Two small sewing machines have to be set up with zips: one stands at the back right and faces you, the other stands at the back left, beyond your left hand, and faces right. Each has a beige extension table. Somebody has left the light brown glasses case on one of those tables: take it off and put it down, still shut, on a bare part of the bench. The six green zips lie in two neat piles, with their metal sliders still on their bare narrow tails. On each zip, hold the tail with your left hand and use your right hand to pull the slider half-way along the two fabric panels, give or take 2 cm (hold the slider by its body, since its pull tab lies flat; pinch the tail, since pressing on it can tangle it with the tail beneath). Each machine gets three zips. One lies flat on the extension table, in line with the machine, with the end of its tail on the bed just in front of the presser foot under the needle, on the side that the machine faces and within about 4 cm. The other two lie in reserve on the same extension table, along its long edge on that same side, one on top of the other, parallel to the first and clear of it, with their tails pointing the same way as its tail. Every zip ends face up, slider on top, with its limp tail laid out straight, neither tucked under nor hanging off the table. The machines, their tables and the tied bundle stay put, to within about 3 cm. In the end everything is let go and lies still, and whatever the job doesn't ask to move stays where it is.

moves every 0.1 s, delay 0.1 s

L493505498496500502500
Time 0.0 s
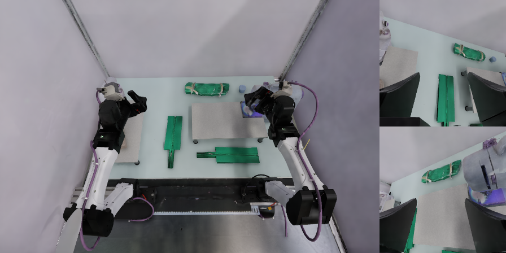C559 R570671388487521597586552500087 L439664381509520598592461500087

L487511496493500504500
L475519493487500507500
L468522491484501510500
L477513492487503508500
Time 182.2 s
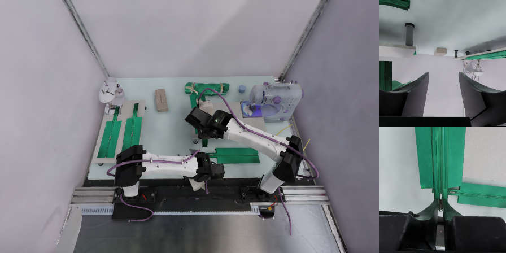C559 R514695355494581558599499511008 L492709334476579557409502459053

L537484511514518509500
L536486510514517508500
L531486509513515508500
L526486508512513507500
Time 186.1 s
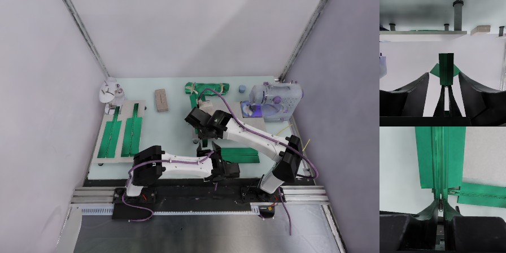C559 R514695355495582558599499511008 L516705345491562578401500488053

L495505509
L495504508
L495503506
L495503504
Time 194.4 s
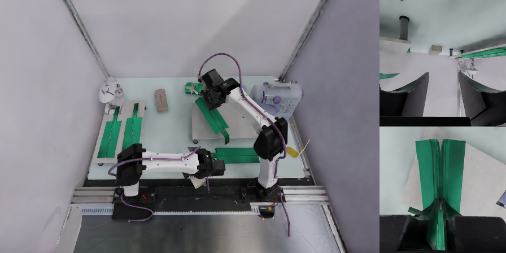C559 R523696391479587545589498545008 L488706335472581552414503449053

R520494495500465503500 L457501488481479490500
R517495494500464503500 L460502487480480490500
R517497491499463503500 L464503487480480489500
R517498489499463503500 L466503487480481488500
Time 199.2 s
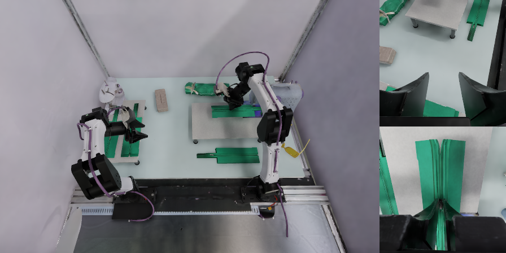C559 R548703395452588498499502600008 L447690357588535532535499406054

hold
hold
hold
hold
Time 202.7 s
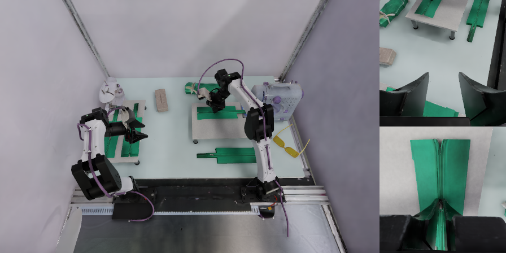C559 R529719402453588498500502600008 L447690357588535532535499406054

hold
hold
hold
R501500500500500500529
R501500500500500500529
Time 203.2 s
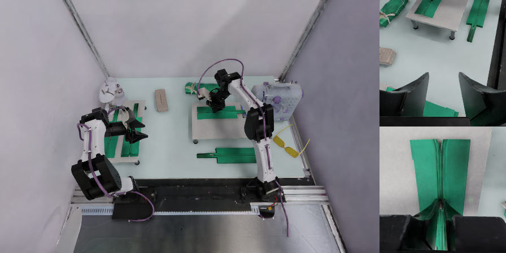C559 R529719402453588499500502600010 L447690357588535532535499406054

R501500499500500500523
hold
hold
R500497501
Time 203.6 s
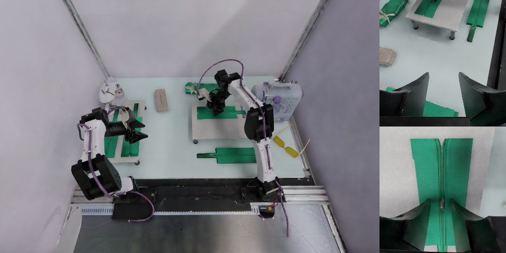C559 R529720402453588498500502600036 L447690357588535532535499406054

R500497502
R500497501
R500497501
R500491501
R500485501
R500475501502500500500
R500466501504500500500
R502462491504506500500
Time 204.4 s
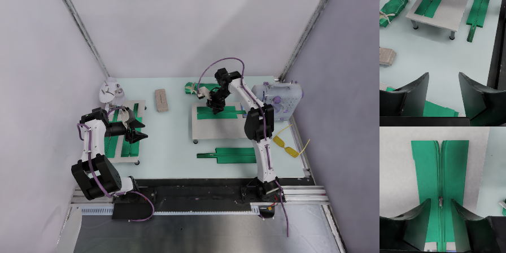C559 R529716403453588500500500600036 L447690357588535532535499406054

R504461480503513501500
R504459471502519502500
R502455472504523503500
R499458477506525504500
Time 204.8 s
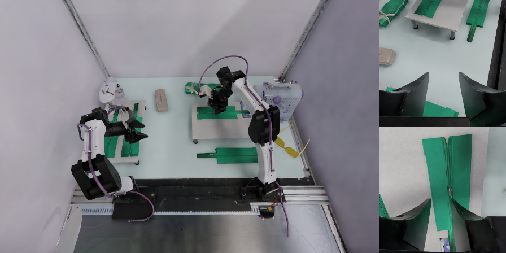C559 R531709397454589504511501599036 L447690357588535532535499406054

R500468479504526504500
R501476479502527504500
R502477480502527505500
R502477480503527505500
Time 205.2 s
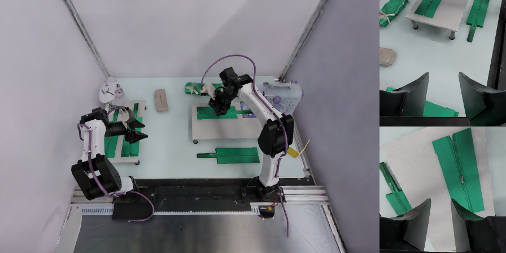C559 R532700388455588517533499594036 L447690357588535532535499406054

R502475479504527505500
R502475480504527505500
R501478483504525505500
R501483488503521504500
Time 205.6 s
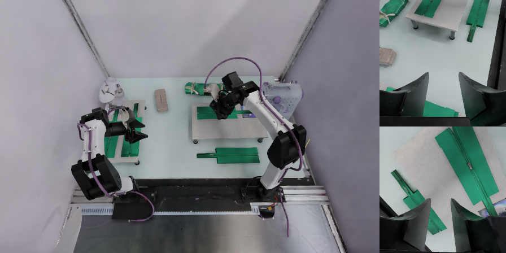C559 R533695379457586528554500584036 L447690357588535532535499406054

R501487492503518504500
R501489494503515503500
R501491495503513502500
R501489496503511502500
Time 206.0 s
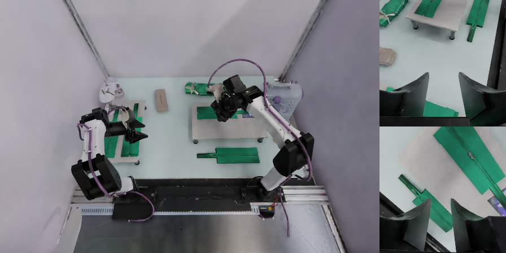C559 R534692375461585534567501574036 L447690357588535532535499406054

R500489497504510502500
R501490496504509502500
R500492496503508502500
R500492498503507502500
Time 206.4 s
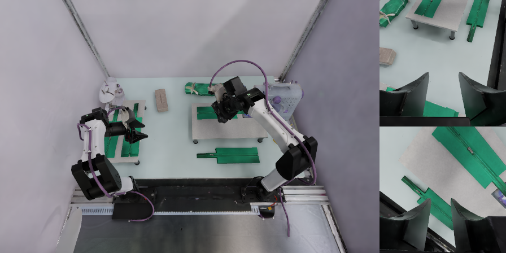C559 R534691373463585538573501569036 L447690357588535532535499406054

R500492500504506502500
R500494501503504501500
R499494502504502501500
R498494503504501501500
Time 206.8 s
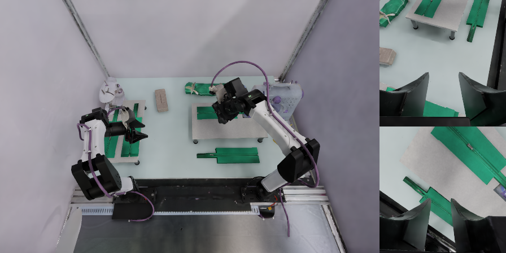C559 R535690371464585539576502565036 L447690357588535532535499406054

R498494503504501501500
R498494503504501501500
R498494503503501501500
R499496503
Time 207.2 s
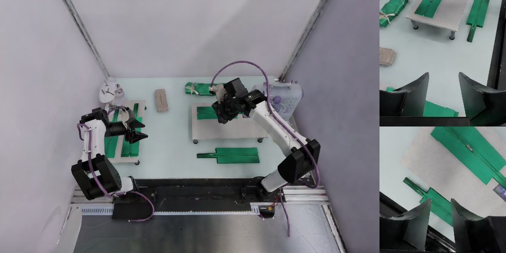C559 R534689372464584541576501565036 L447690357588535532535499406054

R500498502
hold
hold
hold
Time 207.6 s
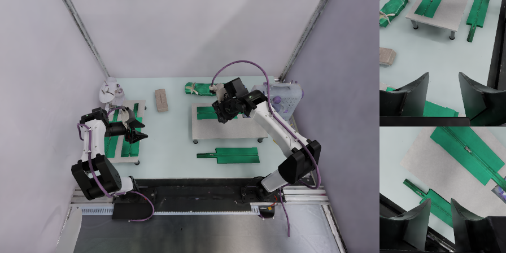C559 R534689372464583542577500564036 L447690357588535532535499406054

R498502498499496499480
R496505495497493497480
R494509489494486494485
R491514484491481491500
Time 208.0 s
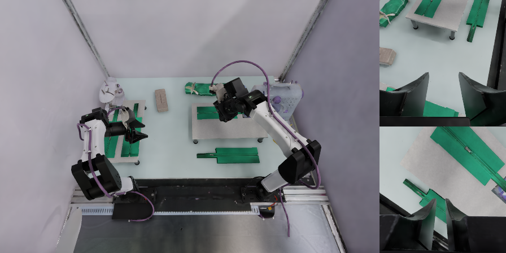C559 R534689372464583542576500565017 L447690357588535532535499406054

R489518480489477489500
R489520478488475488500
R490521475488474487500
R491519475488473487500
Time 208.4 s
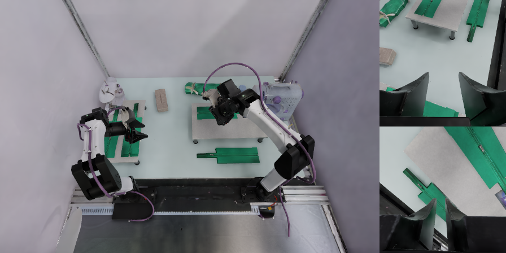C559 R531693368466589530563498577016 L447690357588535532535499406054

R492520474489473486500
R492521474489473486500
R493522473490474485500
R494522474491474484500
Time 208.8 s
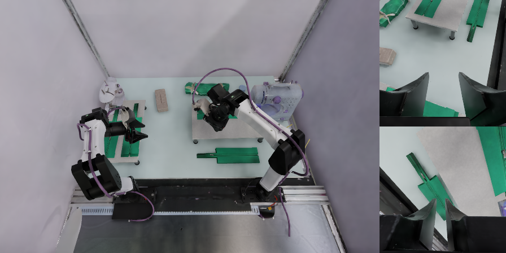C559 R527698361472595516544498590016 L447690357588535532535499406054

R496524475492475483500
R497525476493475483500
R498531476494475482500
R499537475495475482500
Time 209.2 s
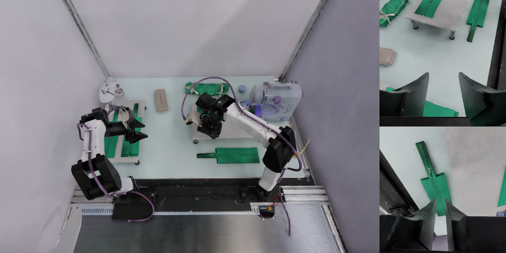C559 R523704354481598506522498598016 L447690357588535532535499406054

R503546478495481484500
R505554484495488487500
R505554491497493491500
R503539497498496495500
